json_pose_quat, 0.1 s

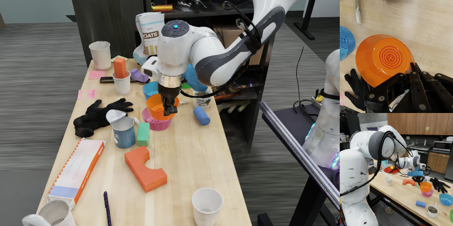R 554 -153 109, 2 -24 -97, -3 97 -24, 2. Camera 730 610 716, -19 -77 -61, -97 24 -1
{"arm": {"position": [0.554, -0.153, 0.109], "rotation": [0.006, -0.015, 0.992, -0.123], "gripper": 0.002}}

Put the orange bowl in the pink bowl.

{"arm": {"position": [0.565, -0.166, 0.115], "rotation": [0.001, -0.030, 0.992, -0.121], "gripper": 0.000}}
